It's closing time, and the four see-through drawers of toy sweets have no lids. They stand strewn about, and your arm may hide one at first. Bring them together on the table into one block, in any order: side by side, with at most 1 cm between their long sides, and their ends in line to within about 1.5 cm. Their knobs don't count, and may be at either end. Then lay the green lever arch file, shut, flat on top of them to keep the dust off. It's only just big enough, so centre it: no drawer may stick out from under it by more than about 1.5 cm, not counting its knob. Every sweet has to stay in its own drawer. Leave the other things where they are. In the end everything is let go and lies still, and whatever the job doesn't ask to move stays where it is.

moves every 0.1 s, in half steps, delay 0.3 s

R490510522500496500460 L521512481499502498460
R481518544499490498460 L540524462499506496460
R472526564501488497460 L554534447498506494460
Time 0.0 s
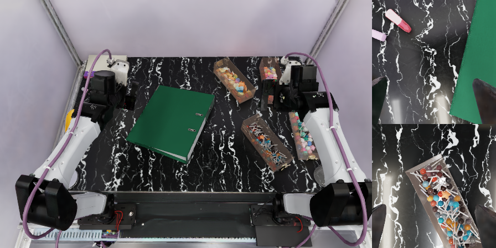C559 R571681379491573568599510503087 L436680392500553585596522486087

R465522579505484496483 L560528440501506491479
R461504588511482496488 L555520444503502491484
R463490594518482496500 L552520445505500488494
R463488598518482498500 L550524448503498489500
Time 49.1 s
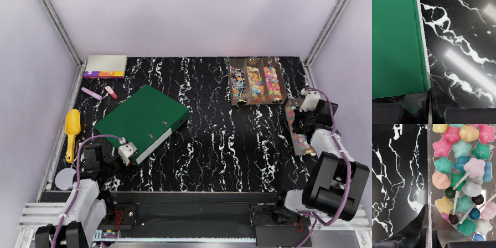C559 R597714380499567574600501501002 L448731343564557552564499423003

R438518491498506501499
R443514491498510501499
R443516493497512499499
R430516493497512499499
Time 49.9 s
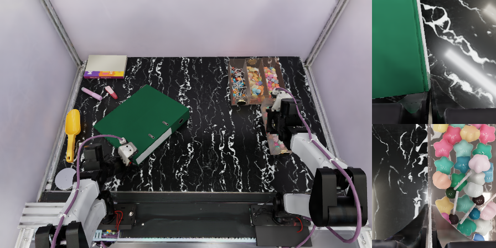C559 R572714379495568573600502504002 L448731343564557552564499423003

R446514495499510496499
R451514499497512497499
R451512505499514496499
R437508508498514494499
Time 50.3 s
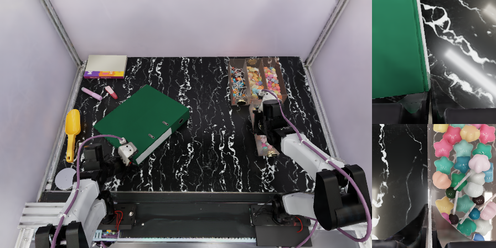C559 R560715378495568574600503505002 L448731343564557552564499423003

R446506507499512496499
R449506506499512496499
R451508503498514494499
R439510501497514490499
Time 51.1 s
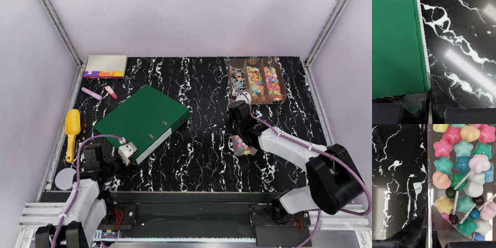C559 R535714378493567574600505505002 L448731343564557552564499423003

R458516505498512488499
R468516525496512489499
R482516548498514488499
R478518568498514488499
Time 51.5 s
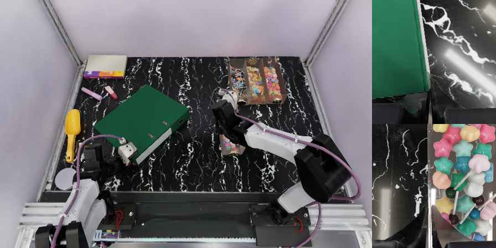C559 R525714380493567574600505505002 L448731343564557552564499423003

R491522581498512488499
R510522587498510486499
R525522591498510486499
R526520567498506486499
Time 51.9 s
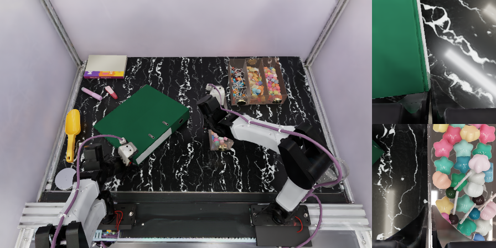C559 R516714388493567574600506504002 L448731343564557552564499423003

R519524563496502487499
R512526563494498487499
R508524582494498489499
R515526565494498489499
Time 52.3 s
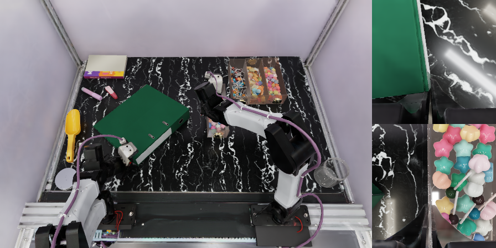C559 R518714401498566575600505498002 L448731343564557552564499423003

R518528561492498488499
R516530562492498488499
R511528578492498488499
R514528561492498490499
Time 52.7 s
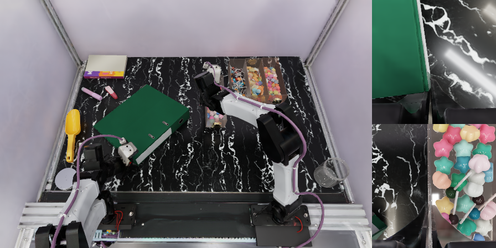C559 R518715413498566575600505498002 L448731343564557552564499423003

R521532558490498489499
R524534560490498489499
R520532573492498488499
R519534559492500490499
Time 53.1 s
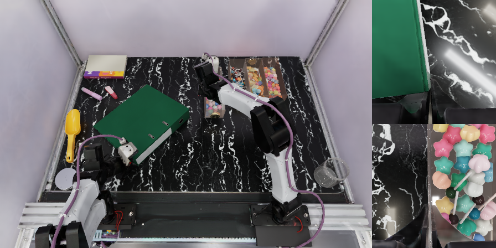C559 R517715425498566576600505499002 L448731343564557552564499423003

R525540544490500489499
R528540533488498489499
R524534534490498489499
R524532530491498490499
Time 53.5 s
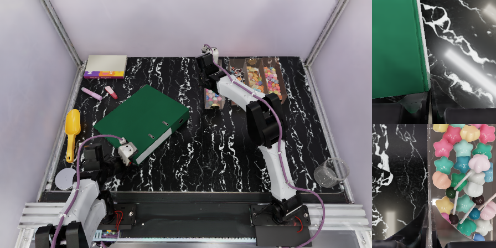C559 R517716436498565576600505498002 L448731343564557552564499423003

R526532523491500490499
R524532515491498490499
R521532512491498490499
R519532513492498490499
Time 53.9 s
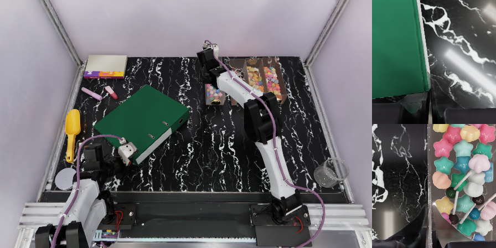C559 R519717443498566575600505499002 L448731343564557552564499423003

R519530513492500490499
R521530514493500492499
R522530510493500492499
R522528503493500492499
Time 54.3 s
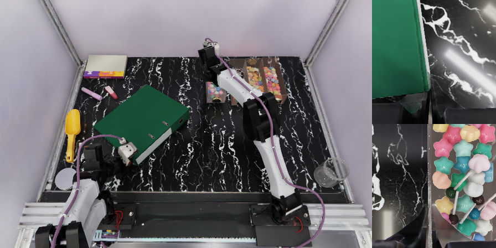C559 R519718445498566575600504500002 L448731343564557552564499423003

R521528500493500492499
R516526497493500492499
R514526498493500492499
R514524498493500492499
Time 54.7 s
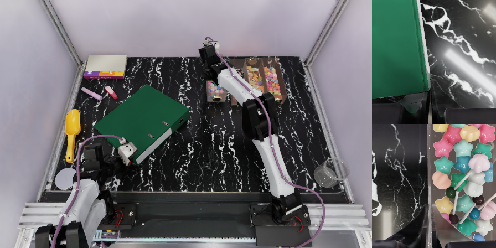C559 R520718447498566575600504499002 L448731343564557552564499423003

R514524498494500494499
R512518498496502495499
R510510499
R506502500
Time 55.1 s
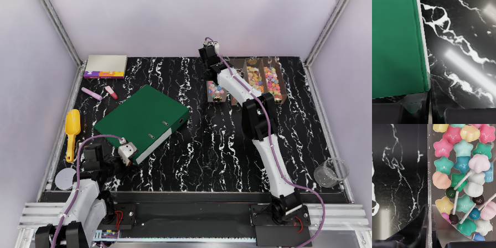C559 R520720447499568573600502500002 L448731343564557552564499423003

hold
hold
hold
R509506501
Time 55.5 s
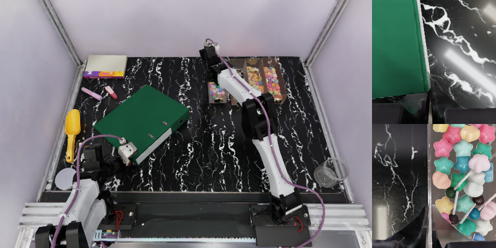C559 R522721446500569573600501500002 L448731343564557552564499423003

R518510503
R515512501
R520510502
R517500507
R513496508505502503499
R515496501
R518498498
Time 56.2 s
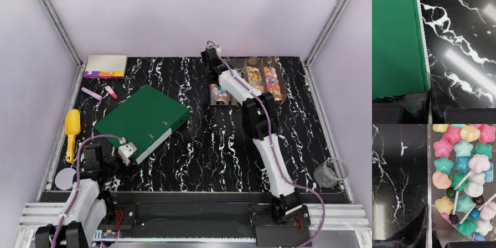C559 R524725447501569572600500499002 L448731343564557552564499423003

R520500496
R519498494
R517498494
R515498493
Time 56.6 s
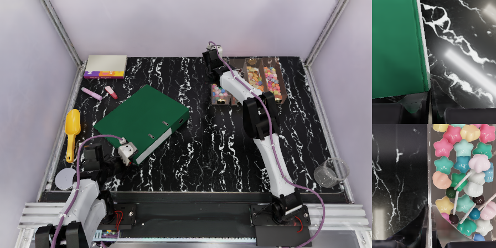C559 R525725448501568574600500499002 L448731343564557552564499423003

R510498491
R507500489
R505500488
R505500488
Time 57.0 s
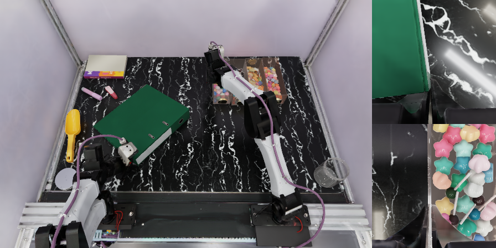C559 R527725448502567574600500498002 L448731343564557552564499423003

R503498491
R499498492
R498500492
R498500492
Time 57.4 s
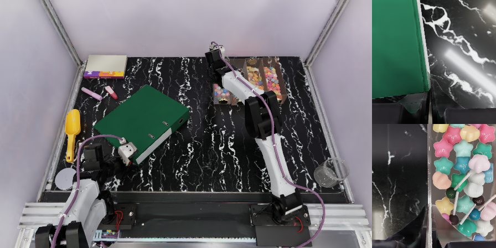C559 R528725448502567574600500498002 L448731343564557552564499423003

R498500492
R498500492
R498500494
R497500497
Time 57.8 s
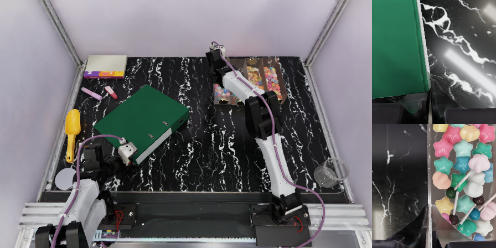C559 R528725448501568574600500498002 L448731343564557552564499423003

hold
hold
hold
R497500499500500500540 L500498500498496501498
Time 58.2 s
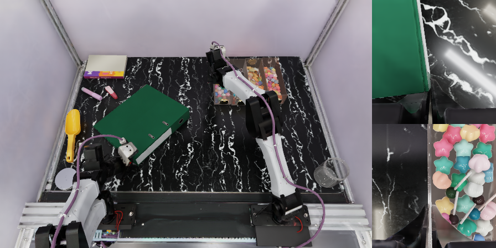C559 R528725447501568573600500498002 L448731343564557552564499423003

R497500499500500500540 L498496501498492501498
R496474489502500499540 L499490503496486501498
R494446481504500501540 L499486503495484504498
R492426463508496499540 L499482503493482504498
R493412452514494498531 L496478506492482507498
R490426457516492497509 L492480507492482507498
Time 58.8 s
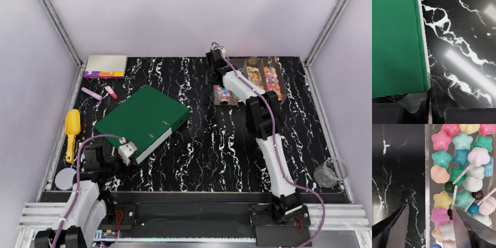C559 R529725445502571571600499498056 L448730343562557553566499425003

R479446454524482490500 L490476509490480509498
R472468452532472483500 L490472509490478509498
R473488442539466477500 L491464511489480512498
R470482447544464475500 L489460512488484514498
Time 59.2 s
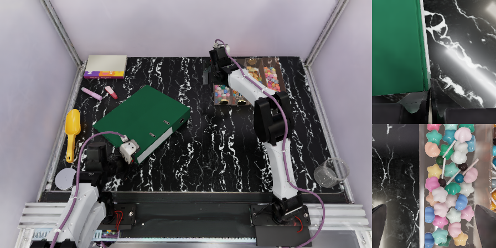C559 R530712435500568573600500501086 L449727343559560554568499427003

R468464460553462476500 L490458514486486515498
R469452468556462479500 L492456515487488517498
R470450466558462479500 L493456517487488517498
R471452463556462479500 L494458515487490517498
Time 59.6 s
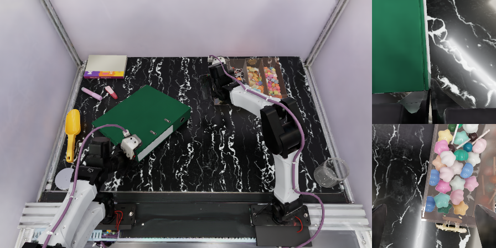C559 R527715419493563577597488519086 L450721344554566552571498429002

R469454457556462479500 L494458515485490520498
R468456454555462480500 L494458515485490520499
R463456451555460480500 L495458516485490520499
R460456450555460480500 L494460515487490519499
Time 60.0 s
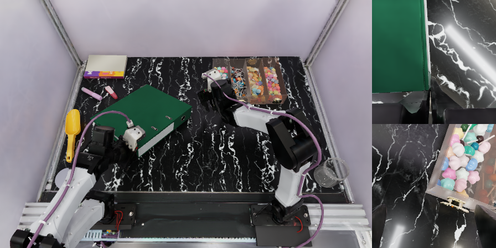C559 R525713408483549585590473534086 L451714346549573547571498430002

R450458451555458480500 L494464515487490519499
R442462450553458481500 L496466514487490519499
R429466451551458483500 L494468515489492518499
R421470450551458483500 L494470515489492518499
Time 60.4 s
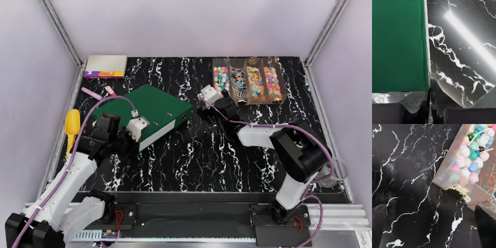C559 R523712397471536589579457544086 L453707348544579542571497430002

R417474451551458483500 L494474513491492518499
R414484450549460482500 L494476513491492518499
R417498447546460479500 L491482511492492515499
R418504443546462479500 L490484509494492515499
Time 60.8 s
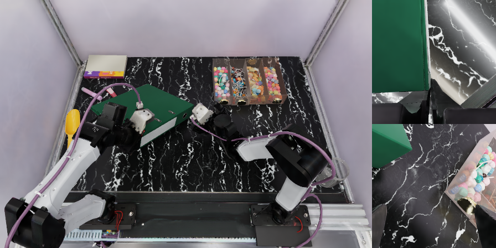C559 R513709388455523587564441549086 L455702350540584537571497430002

R443498460536472486500 L487492506498492513499
R448496462534474489500 L487496504497492511499
R455494466532476489500 L486498502499492511499
R452498463532476488500 L486498502499494511499
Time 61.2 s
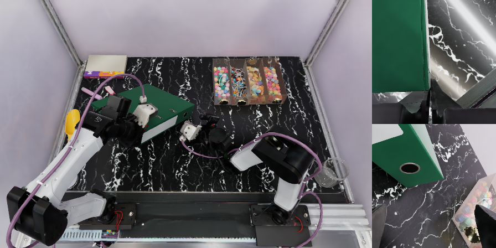C559 R501711379441515580547427549086 L456698352537587534572497430002

R460508467524480490500 L484500503499494511499
R467508471520482491500 L484500503499494509499
R473506475519484494500 L484500503499494509499
R473508475516486493500 L486502502499494509499
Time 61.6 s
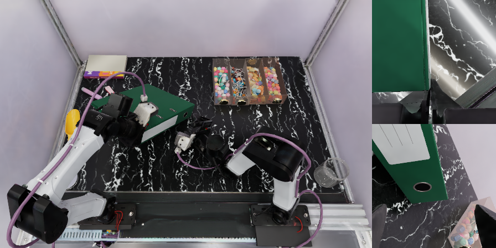C559 R495710375434510575538419544086 L456698352536587534572497431002

R472512473515486493500 L485502501501494508499
R475514476513486494500 L487504500501496508499
R478514478513488496500 L489504499500498506499
R479514480513488496500 L492504496
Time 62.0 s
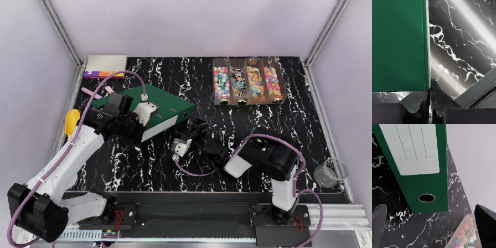C559 R492710373430508571533415542086 L456698352535587534573498432002

R478512478513488496500 L494502496
R481510481511490496500 L496502495
R487508485508492499500 L496502495
R491508490506494500500 L496502495
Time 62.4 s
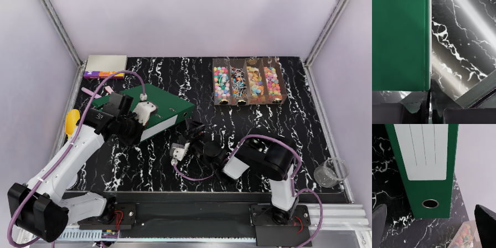C559 R490711371428507569529413540086 L455698353533588535574499433002

R493510492506496500500 L498502494
R493510492504496501500 L499502496
R493510492504496501500 L498502494
R493510492 L499502496
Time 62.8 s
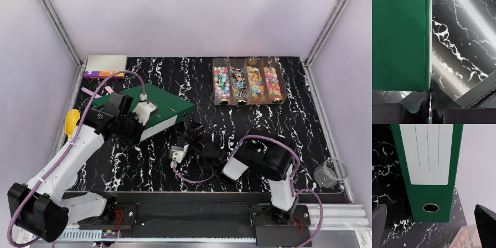C559 R489711370427507568528412539086 L455698353533588535574500433002

R496502493 L499502496
R497494497 L499502496
R500492500
hold
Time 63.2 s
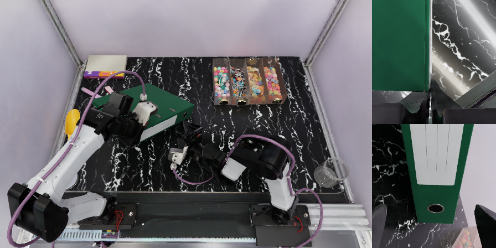C559 R488713369426507567526412538086 L455698353532588535574500433002

hold
hold
hold
hold
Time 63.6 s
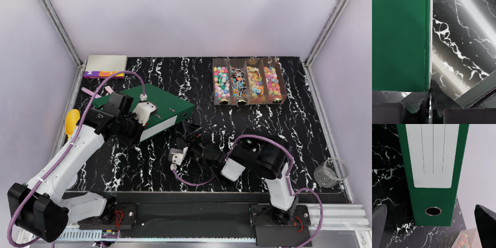C559 R488712369425504566528411537086 L455698353532588535574500433002

hold
R482504523503504501500
R464506543506506504500
R461504548506506504500
R458496552506506506500
R465486547506506504500
R468486544504506505500
R473496545503506501500
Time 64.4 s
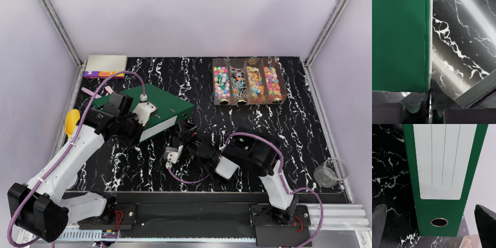C559 R483714373425504566528411537086 L454698352532588535574500432002

R479506538
R481508538499506496500
R489506531499504496500
R490504528
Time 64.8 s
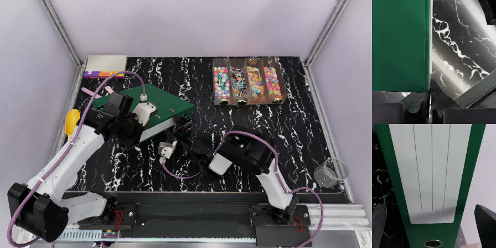C559 R477712377426499567531411534086 L454698352532588535574500432002

R490506528
R486504528
R484504528
R486504528
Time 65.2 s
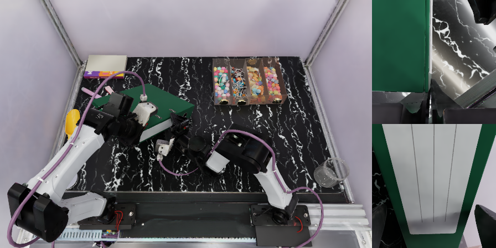C559 R476712379426500567531411534086 L454698352532588535574500432002

R489504525
R494504521
R497504516
R499504515
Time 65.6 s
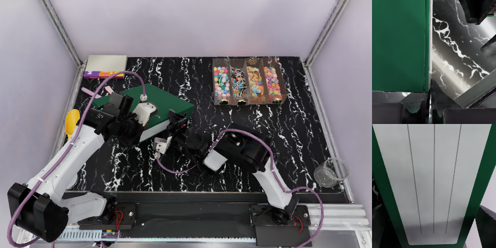C559 R473712381426500567531411534086 L454698352532588535574500432002

R499502515
R499502515
R498502513
R499502509
